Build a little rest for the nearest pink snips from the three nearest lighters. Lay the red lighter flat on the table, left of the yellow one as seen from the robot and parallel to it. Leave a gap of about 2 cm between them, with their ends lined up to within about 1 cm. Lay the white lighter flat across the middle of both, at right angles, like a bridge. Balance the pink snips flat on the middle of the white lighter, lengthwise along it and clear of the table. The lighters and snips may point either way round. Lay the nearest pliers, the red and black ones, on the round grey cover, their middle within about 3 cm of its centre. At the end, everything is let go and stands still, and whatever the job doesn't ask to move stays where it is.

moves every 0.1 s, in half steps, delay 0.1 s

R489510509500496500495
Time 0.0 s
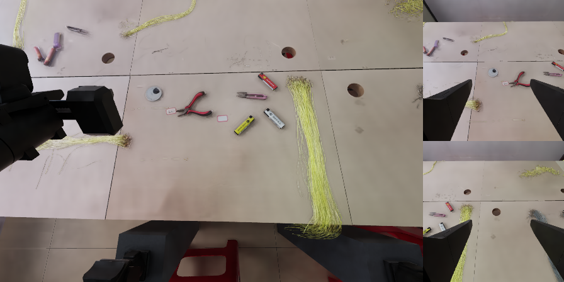C573 R612560287502565576600500497087 L441557290500563578600502498086

R478516518499492498495
R449540540496480498488
R427554557495472499490
R415566565493468497484
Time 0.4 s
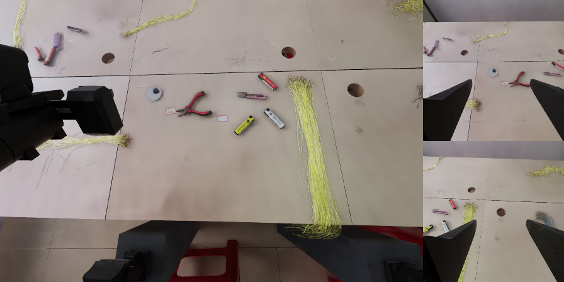C573 R603567294494567574600499509064 L441557290500563578600502498086

R413564566493470497494
R416562566496472498482
R415560565496474498494
R415558565496474498484
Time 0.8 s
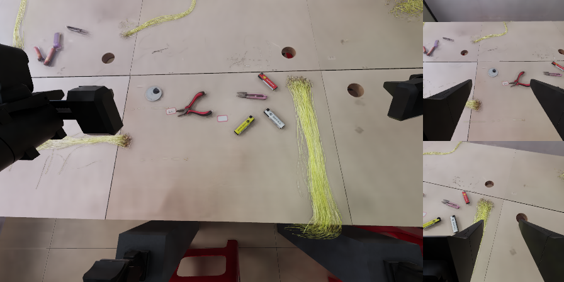C573 R586581307481571568596499528038 L441557290500563577600502498086

R415560565496474498500
R415562565495476499495
R416562566493478497507
R415562565496478498500
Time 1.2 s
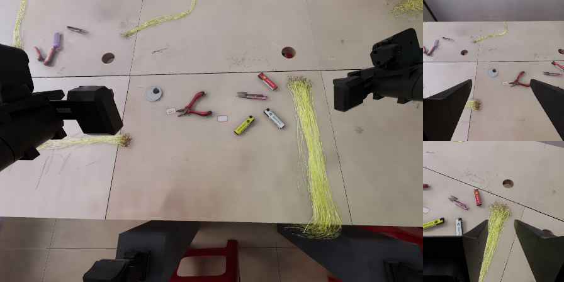C573 R569595320471574560590499544036 L441557290500563577600502498086

R416562566496478498500
R417564564496480498500
R419564563496480498500
R428558555497482499500
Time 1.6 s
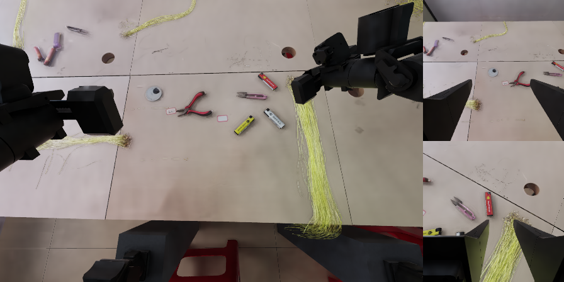C573 R552609332464577553583500556036 L441557290500563577600502498086

R440548548497486499500
R461530532499492498500
R475518520499494498500
R487504510
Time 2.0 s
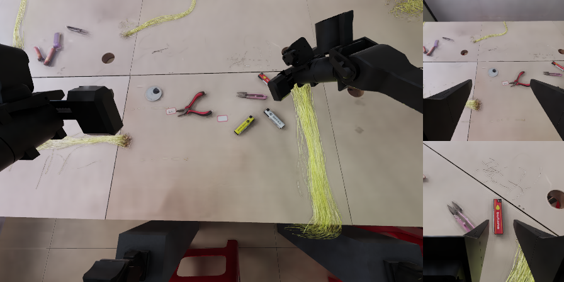C573 R543618339461578549578500562036 L441557290500563577600502498086

R496496505
hold
hold
hold
hold
R498496501
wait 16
R496508505
R492518510
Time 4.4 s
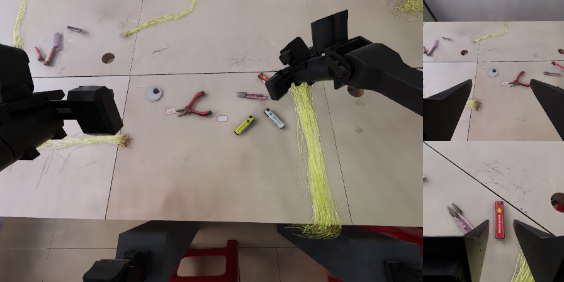C573 R543618339460578548578500563036 L441557290500563577600502498086

R490532515
R488542519
R491540512501502502500
R493536509
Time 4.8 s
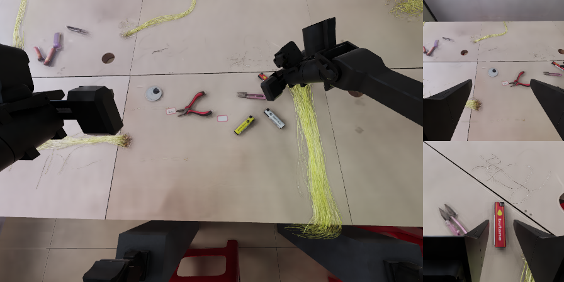C573 R541625342460578549578500563036 L441557290500563577600502498086

R498526504
R499516503
R503506501499500498465
R499504498499500498465
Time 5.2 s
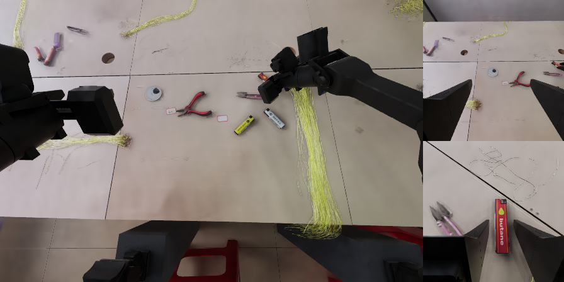C573 R540629342460578549578500563021 L441557290500563577600502498086

R500500500500500500480
R500502500500500500487
R500502500500500500487
R499502498500500500487
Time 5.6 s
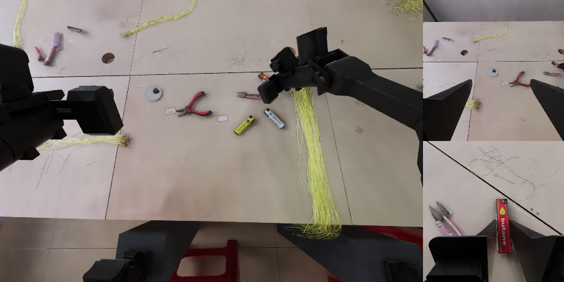C573 R540629342460578549578500563015 L441557290500563577600502498086

hold
hold
R500492500
R502486499
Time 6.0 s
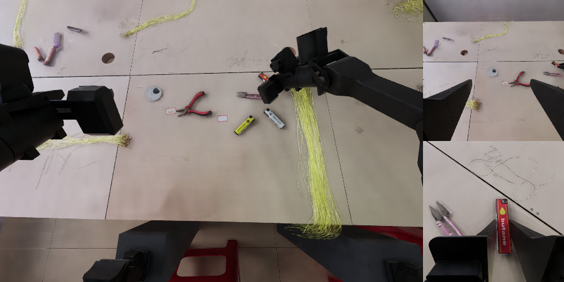C573 R540629342461578549578500563015 L441557290500563577600502498086

R502462499
R501442497
R491454489
R489480481
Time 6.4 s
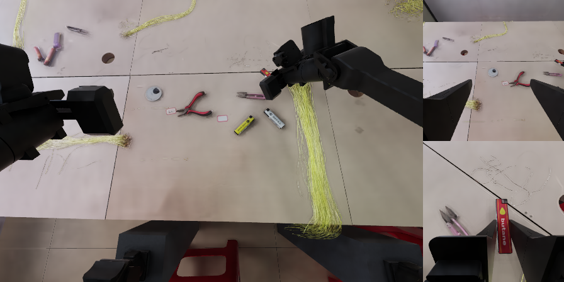C573 R540620342460578549578500563015 L441557290500563577600502498086

R491500485
R497502495
R501496502
hold
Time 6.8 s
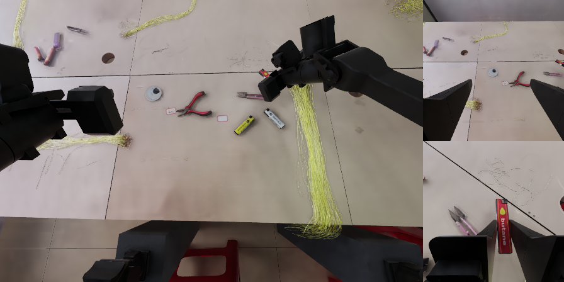C573 R539620340461578549578500563015 L441557290500563577600502498086

hold
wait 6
R492496486500496500490
R483496468500492500490
R459494431500482500490
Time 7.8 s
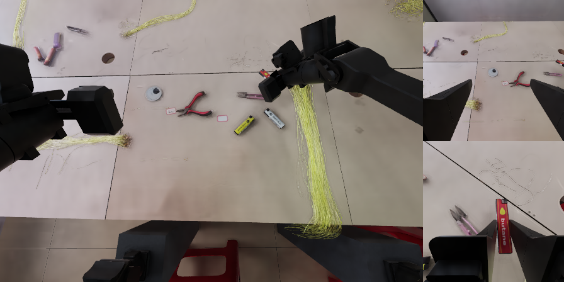C573 R538620337460578548577500564015 L441557290500563577600502498086

R440496399499474498490
R434496386500470500490
R434500386500468500490
R434502386500468500490
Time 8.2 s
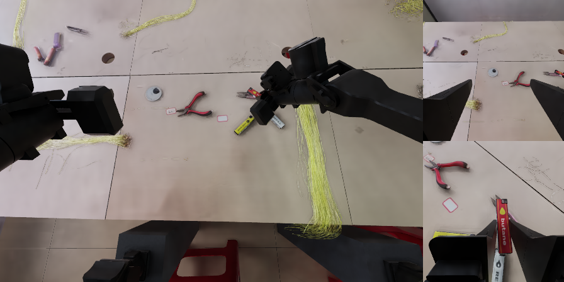C573 R526618316451578539563500578015 L441557290500563577600502498086

R434500386500468500490
R434502386500466500490
R436504385500466500490
R443520401500468500490
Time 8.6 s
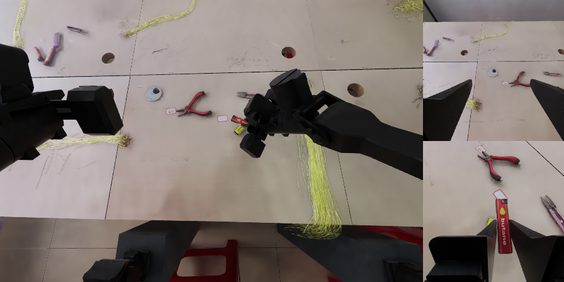C573 R513618293443578527543500590015 L441557290500563577600502498086

R449538414500472500490
R471542455500482500490
R490540483500492500490
R499530498
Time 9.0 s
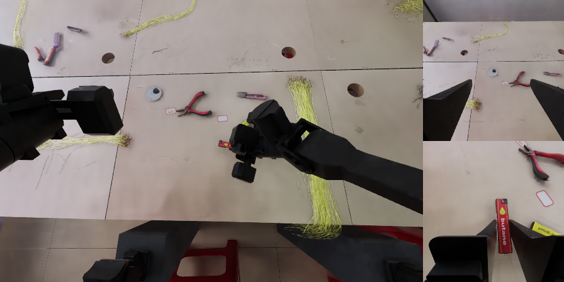C573 R506625282440578519530501595015 L441557290500563577600502498086

R500526500
R499518498
R500512500
R500506500
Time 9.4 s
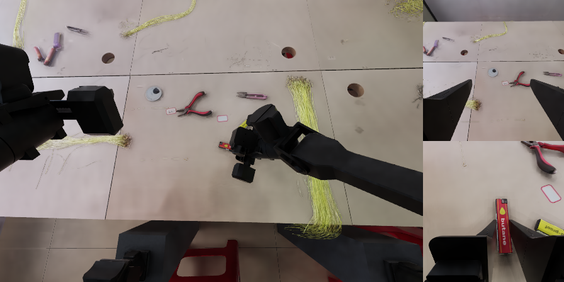C573 R506628282440577519530500595015 L441557290500563577600501498086

hold
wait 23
R500500500500500500517
R500500500500500500517
R500500500500500500516
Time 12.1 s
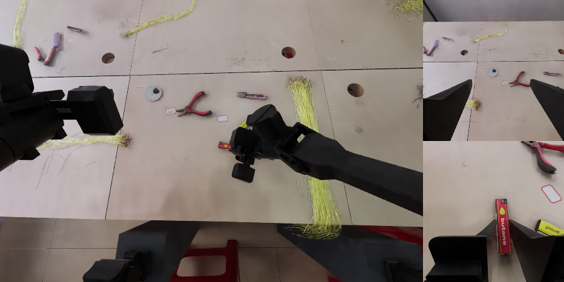C573 R506629282439577519530501595033 L441557290500563577600501498086

hold
hold
hold
hold
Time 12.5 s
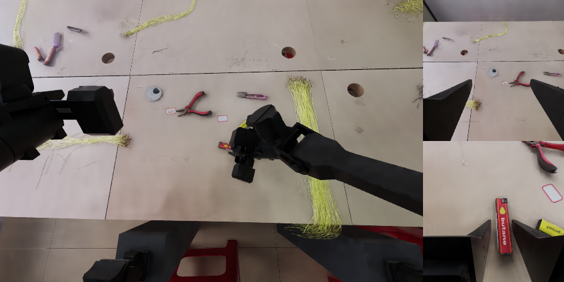C573 R506629282439577519530500595030 L441557290500563577600501498086

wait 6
R502490499
R502480499
R503442501502502499506
R502412499502502499506
R503388501503502498514 L506512506498506504500
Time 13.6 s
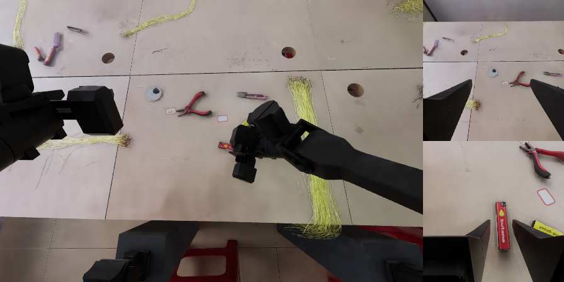C573 R506619282441578519531500595036 L441557290500563577600501498086

R504380500503502498511 L512524512492512507500
R513376502503504498516 L526556524483526515486
R522376501503506498509 L538580536476540522486
R564420510502514496517 L542590540472546524486
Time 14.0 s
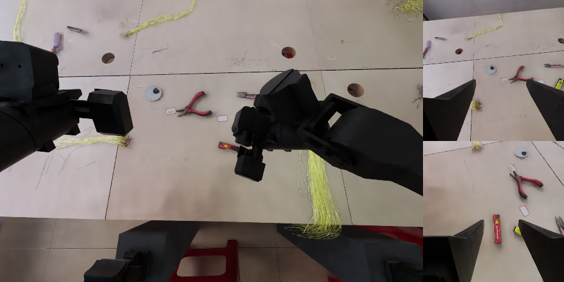C573 R508595282442579522532497595059 L445567295507571570598509481067

R599460522503522498510 L542592543473548521493
R621492531502526496517 L543590542476550519484
R622500529502528496509 L543594542475550517495
R621500528504530495514 L544594543478550513495
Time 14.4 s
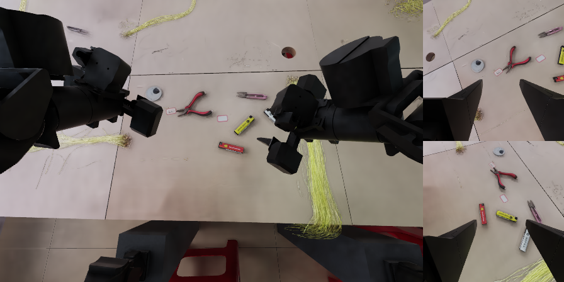C573 R530590287449580533547494588081 L454586303518584551584515447044

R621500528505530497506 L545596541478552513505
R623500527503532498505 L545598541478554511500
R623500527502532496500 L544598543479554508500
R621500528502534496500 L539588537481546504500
